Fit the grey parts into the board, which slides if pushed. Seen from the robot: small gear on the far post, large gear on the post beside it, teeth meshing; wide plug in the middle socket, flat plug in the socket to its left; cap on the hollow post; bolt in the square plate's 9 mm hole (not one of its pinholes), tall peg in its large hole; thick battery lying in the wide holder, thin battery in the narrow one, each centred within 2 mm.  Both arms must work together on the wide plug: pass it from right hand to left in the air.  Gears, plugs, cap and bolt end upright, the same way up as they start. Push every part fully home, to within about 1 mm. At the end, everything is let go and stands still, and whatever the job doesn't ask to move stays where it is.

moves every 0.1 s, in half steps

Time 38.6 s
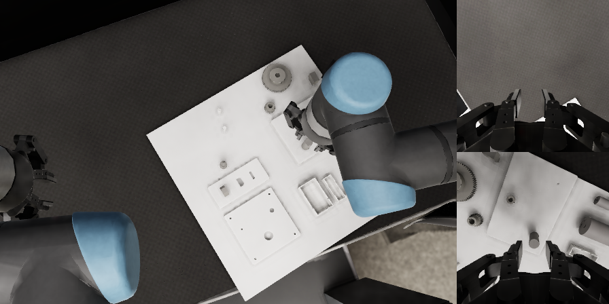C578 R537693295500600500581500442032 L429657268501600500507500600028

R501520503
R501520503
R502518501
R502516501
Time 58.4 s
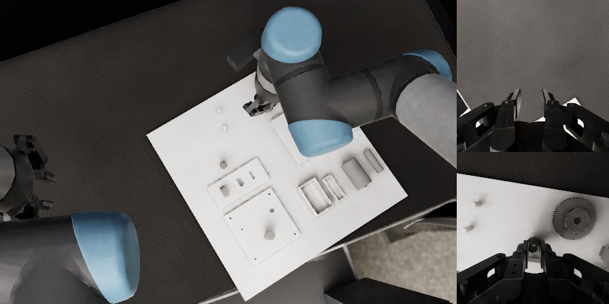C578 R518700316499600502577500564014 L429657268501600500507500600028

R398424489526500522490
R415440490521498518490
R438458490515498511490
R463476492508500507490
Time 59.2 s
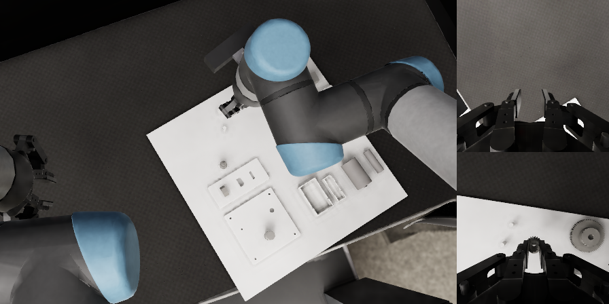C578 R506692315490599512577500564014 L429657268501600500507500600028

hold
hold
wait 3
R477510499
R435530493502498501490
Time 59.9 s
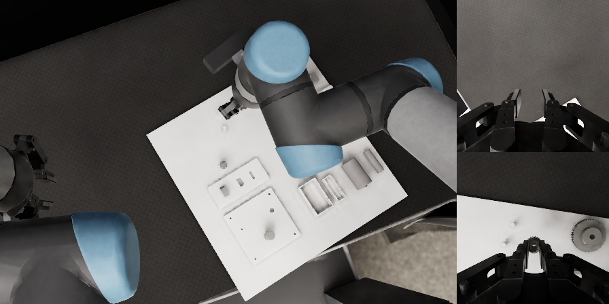C578 R505692315490599512577500564014 L429657268501600500507500600028

R413540489
R421536490
R443528493
R467516497
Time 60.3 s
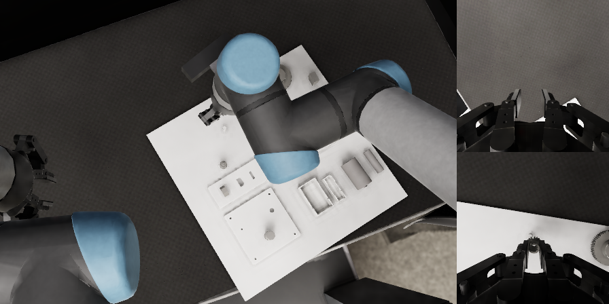C578 R496696313490599513576500564014 L429657268501600500507500600028

R483510501
R493506502
R497504503
R499504504
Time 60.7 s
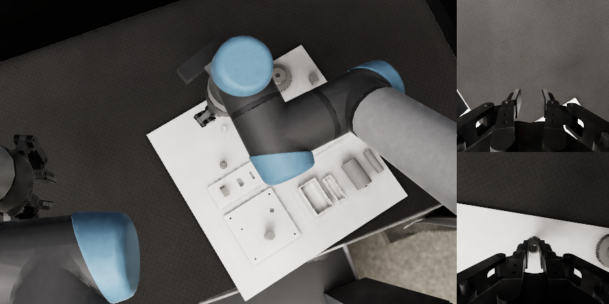C578 R495697313490599513576500564014 L429657268501600500507500600028

hold
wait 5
R500502500
R500508500
R501510498
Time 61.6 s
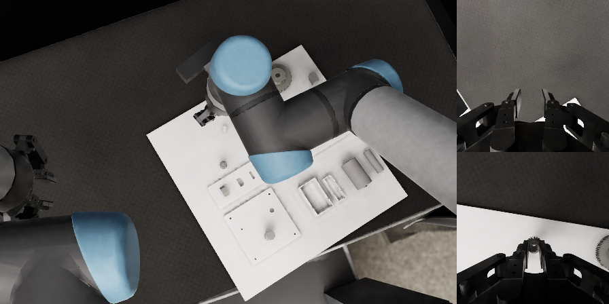C578 R495697314490599513576500564014 L429657268501600500507500600028

R501512498
R501512498
R501510498
R501508498
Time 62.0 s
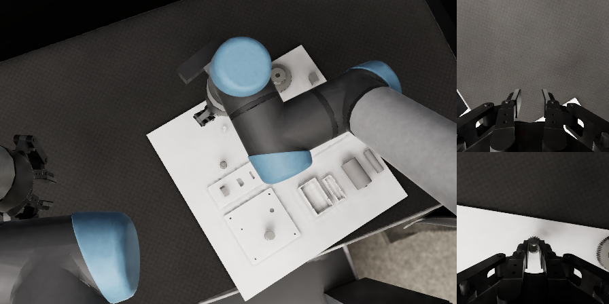C578 R495698314490599513576499564014 L429657268501600500507500600028

R501506496
R501506498
R500504500
R497504501
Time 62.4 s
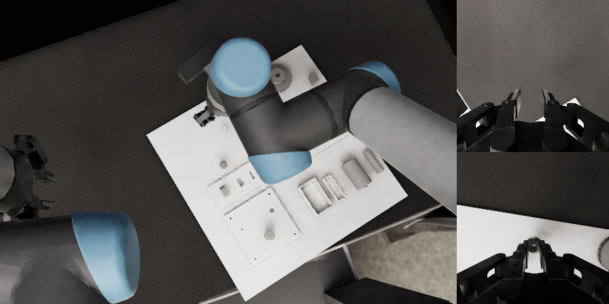C578 R495699314490599513576500564014 L429657268501600500507500600028

R497502503
R497502503495500496490
R496502505492500493490
R496502505487500489490
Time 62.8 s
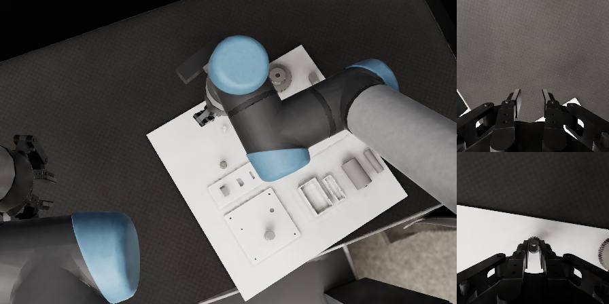C578 R495699314491599512576500564014 L429657268501600500507500600028

R497502503483500488490
R497500503482500485490
R495500503482500485490
R495502503487500489490
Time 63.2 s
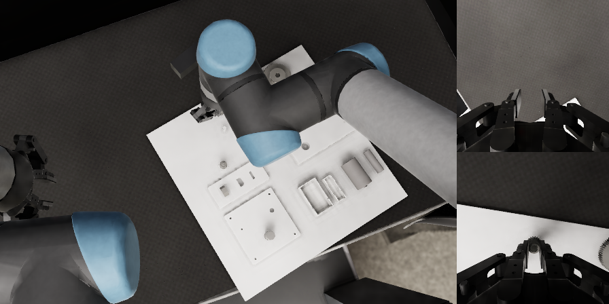C578 R494700314497600504576500564014 L429657268501600500507500600028

R497502501490500492490
R497504501496500494490
R497504501
R497504501
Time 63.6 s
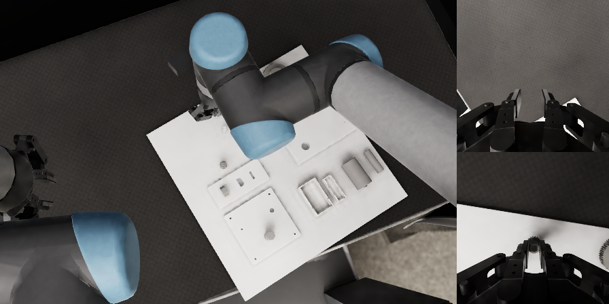C578 R494701314499600501577500564014 L429657268501600500507500600028

R497504501
R497504501
R497504501
R497504501
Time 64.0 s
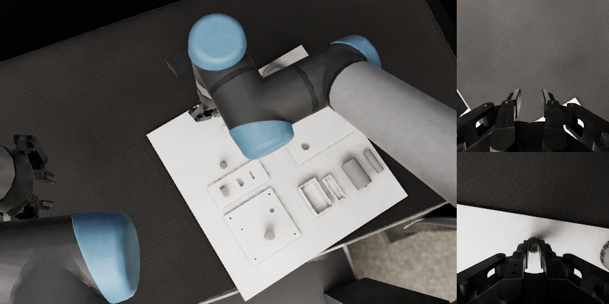C578 R494701314500600501577500564014 L429657268501600500507500600028

R497504501
R497506501
R498506499
R498504499
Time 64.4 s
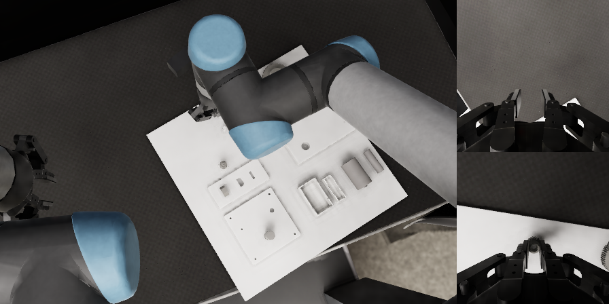C578 R494702315500600501577500564014 L429657268501600500507500600028

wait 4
R500504500
R500506500
R500508500
R500508500
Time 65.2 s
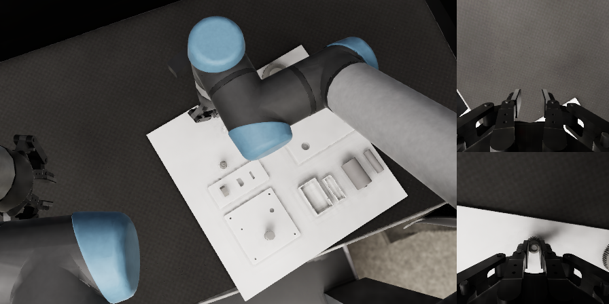C578 R494703314500600501576499564014 L429657268501600500507500600028

R500504500500500500514
R500502500500500500512
R500500500500500500512
R500500500500500500512
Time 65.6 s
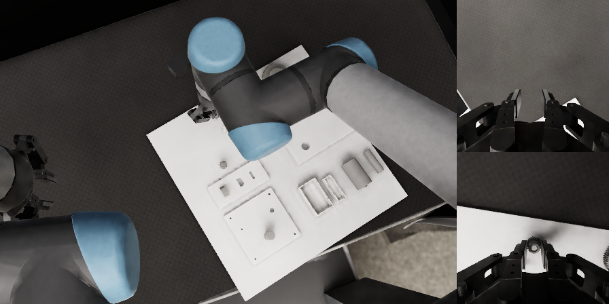C578 R494703315500600501576499564023 L429657268501600500507500600028

R500488500500500500506
R502478501
R521458512498500499520
R542440527498498499520
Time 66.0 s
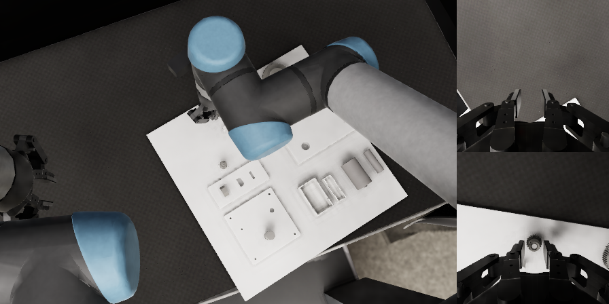C578 R494703314500600501576499564026 L429657268501600500507500600028

R562426540500498500520
R578420552500496500519
R588418557500496500506
R593418561
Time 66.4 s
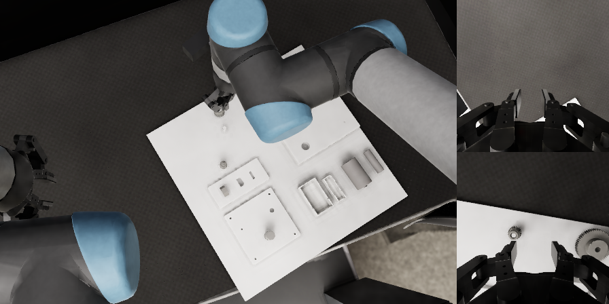C578 R503694319501600500576500566046 L429657268501600500507500600028

R572436548
R551452536
R530468523
R516478514
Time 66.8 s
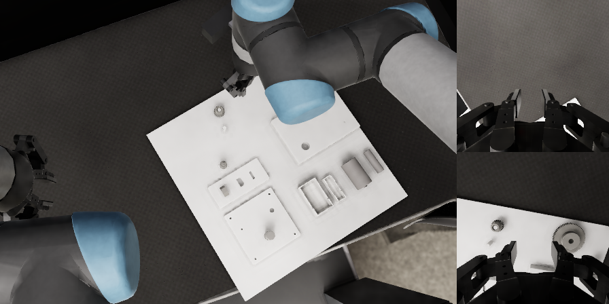C578 R510689324501600499575500566046 L429657268501600500507500600028

R509484510
R504486508
R503488505
R501492504
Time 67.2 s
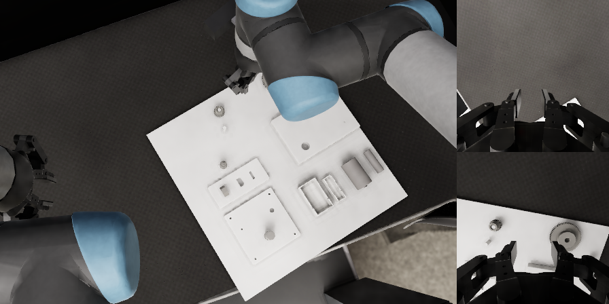C578 R511688324500600500575500566046 L429657268501600500507500600028

R499496502
hold
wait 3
R526528517
R578572550
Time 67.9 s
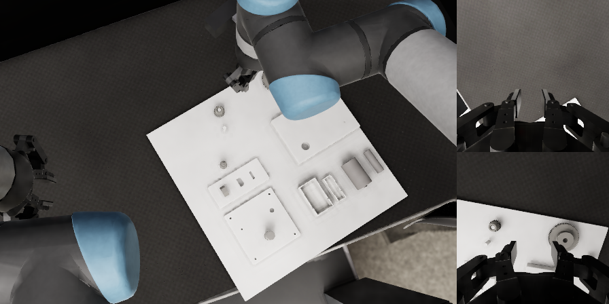C578 R511688325500600500575500566046 L429657268501600500507500600028

R607596564
R595588556
R572566537
R542542519
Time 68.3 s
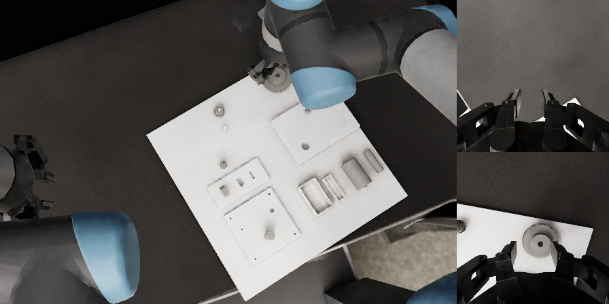C578 R522696332500600501575499566046 L429657268501600500507500600028

R523526508
R510518501
R506514500
R503510497
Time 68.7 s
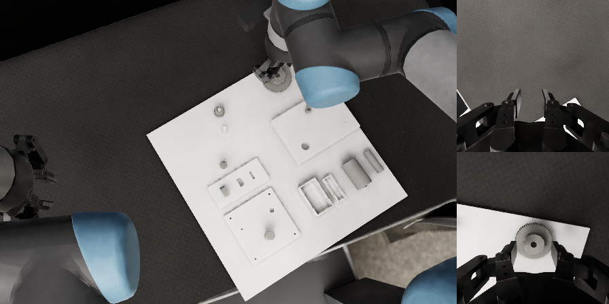C578 R524699333500600501575499566046 L429657268501600500507500600028

R501506498
hold
hold
hold
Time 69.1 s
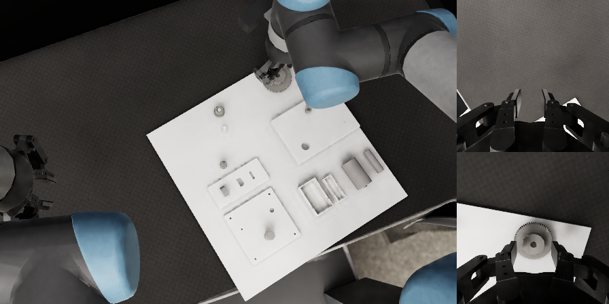C578 R524699333500600500575500566046 L429657268501600500507500600028

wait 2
R498506499
R498522499
R500530500
R500528500
R498522499
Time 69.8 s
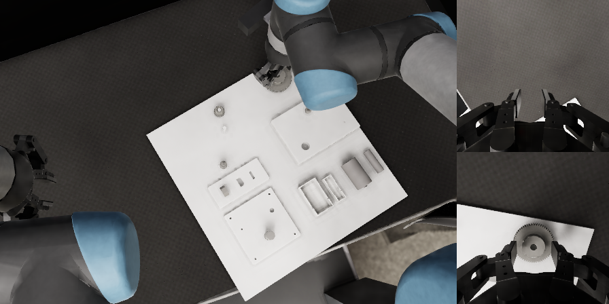C578 R524702333500600500575500566046 L429657268501600500507500600028

R498514499
R498508499
R500504500
hold
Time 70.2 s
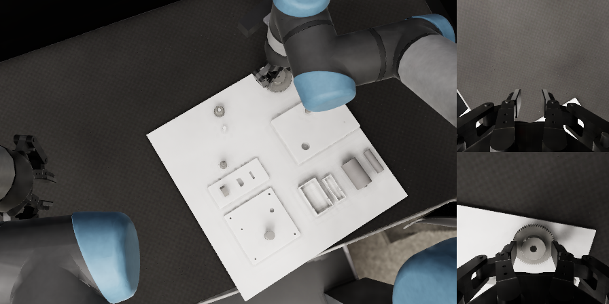C578 R524703333500600500575500566046 L429657268501600500507500600028

hold
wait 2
R500500500500498500460
R500500500500498500460
R500500500500498500460
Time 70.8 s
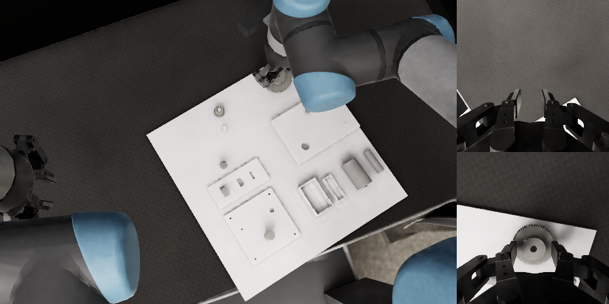C578 R524703333500600500575500566039 L429657268501600500507500600028

hold
R500500500500500500468
R500498500500500500469
R500498500500500500469
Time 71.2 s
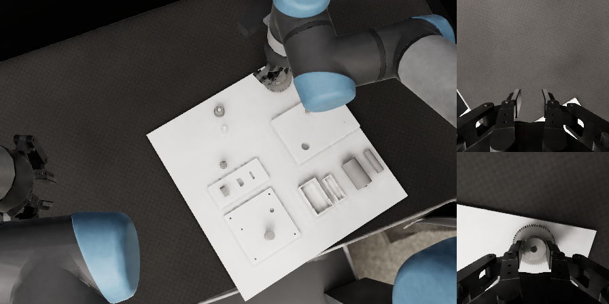C578 R524703333500600500575500567031 L429657268501600500507500600028

R500498500500500500469
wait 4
R500492500
R500488500
R481466481503500503490
R462444462506500506490
R442430442510500508490
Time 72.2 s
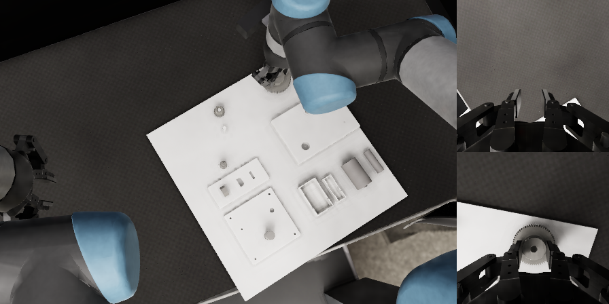C578 R523700331500600501575500567031 L429657268501600500507500600028

R428422427511500510490
R420418418511500510490
R417418415513500511490
R436436434509500510490
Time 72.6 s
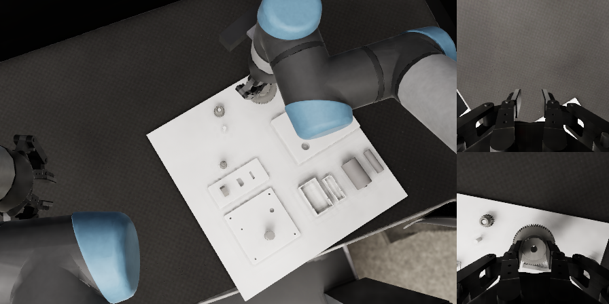C578 R514691322496600505574500567031 L429657268501600500507500600028

R455456453508500507490
R473474474505502504490
R486484487
R493490496
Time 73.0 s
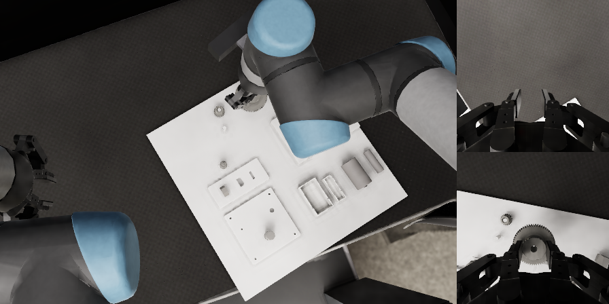C578 R509688317494600507575500567031 L429657268501600500507500600028

R496494499
R499496502
hold
hold
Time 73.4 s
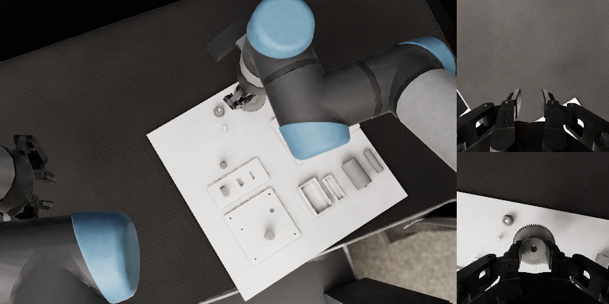C578 R509687317493599508575500566031 L429657268501600500507500600028

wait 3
R475522475
R426560424
R404578398
R415572408
R441554431
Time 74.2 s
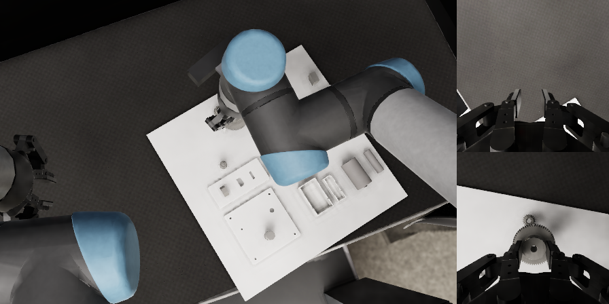C578 R500693308493599508575499566031 L429657268501600500507500600028

R466534457
R484520478
R492512487
R496508492
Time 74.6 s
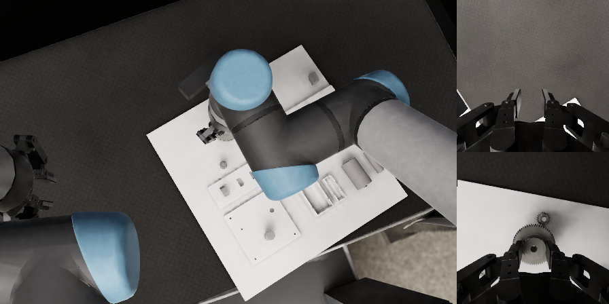C578 R497696305493599508575499566031 L429657268501600500507500600028

R499506496
R501504498
hold
hold
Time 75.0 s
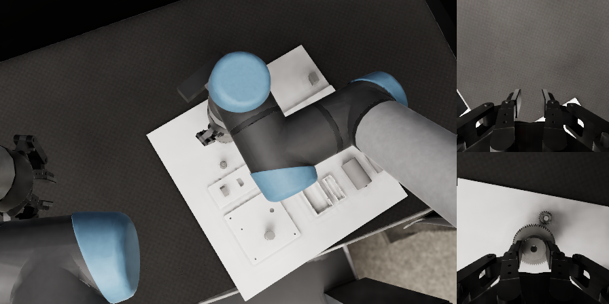C578 R497697304494599508575500566031 L429657268501600500507500600028

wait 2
R501504503
R501508503499502502490
R501510503
R501512503
R500510500
R500506500
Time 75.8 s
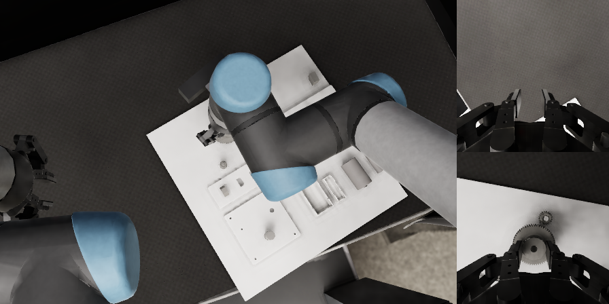C578 R497698304493599508575500566031 L429657268501600500507500600028

R500504500
hold
R499502502
R499502504
R496502505
R496502507
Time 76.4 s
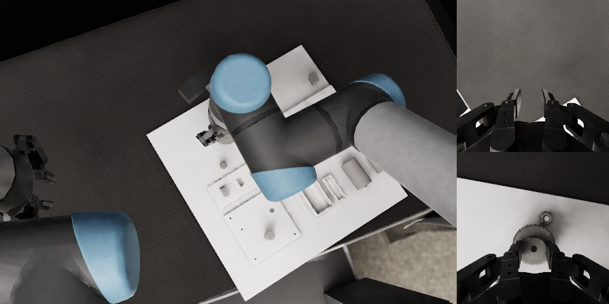C578 R497699304493599507576500566031 L429657268501600500507500600028

R496500507499500497490
R496502505496500494490
R496500505492500491490
R497502503491500490490
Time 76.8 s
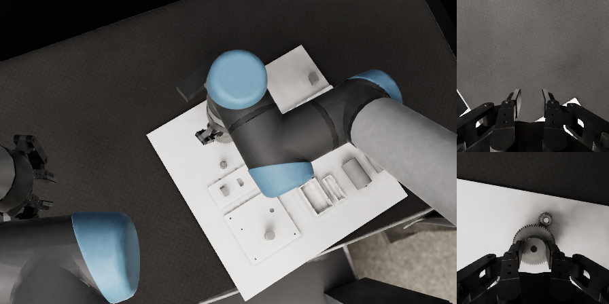C578 R497699305495600506576500565031 L429657268501600500507500600028

R497500503489500490490
R497502503489500490490
R497502501490500492490
R497504501494500494490
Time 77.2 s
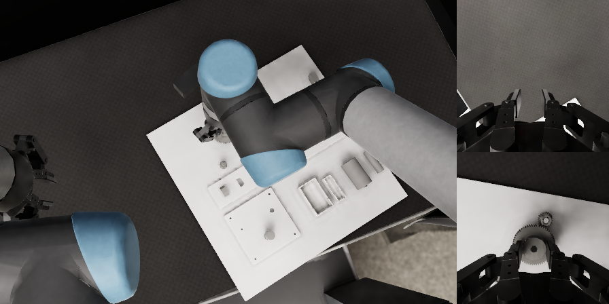C578 R497700305498600502576500565031 L429657268501600500507500600028

R497504501
R497506501
R498506499
R498506499
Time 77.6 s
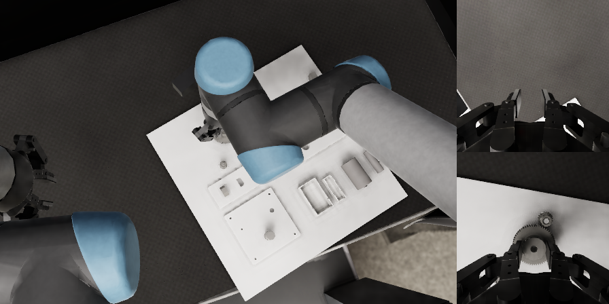C578 R497701305500600500576500565031 L429657268501600500507500600028

R498506499
R498506499
R498504499
R498506499
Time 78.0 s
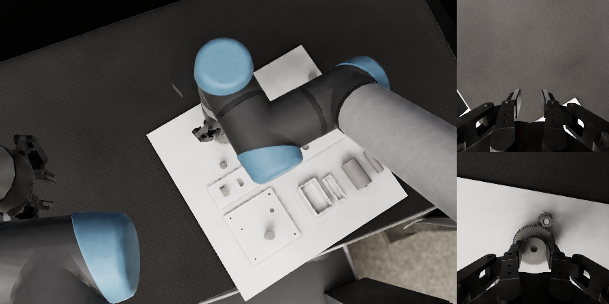C578 R497701305500600500576500565031 L429657268501600500507500600028

R498506499
R498508499
R500508500
R500506500
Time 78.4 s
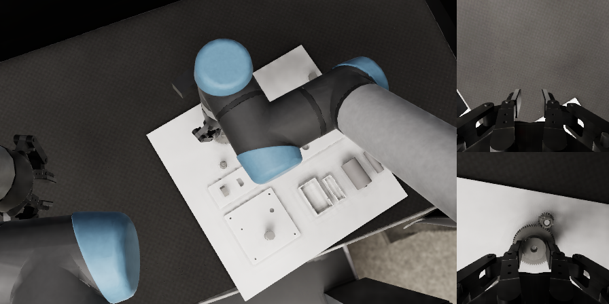C578 R496702305500600500576500565031 L429657268501600500507500600028

R500504500
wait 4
R499502497
R499504497
R499506497
R500506500
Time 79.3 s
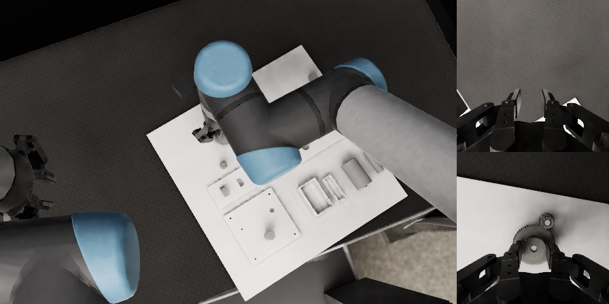C578 R496703305500600500576500565031 L429657268501600500507500600028

R500502500500500500514
R500500500500500500511
R500500500500500500511
R500498500500500500511
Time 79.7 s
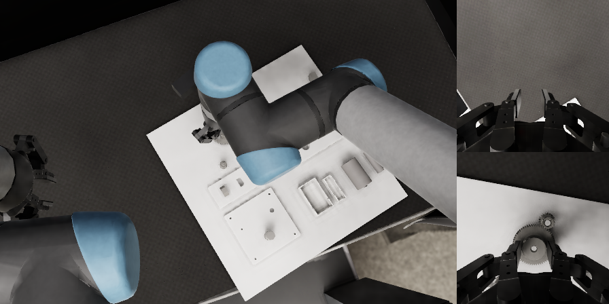C578 R496703305500600500576500565038 L429657268501600500507500600028

R500488500500500500507
R500478500
R506472502500514500484
R513466505500530500484
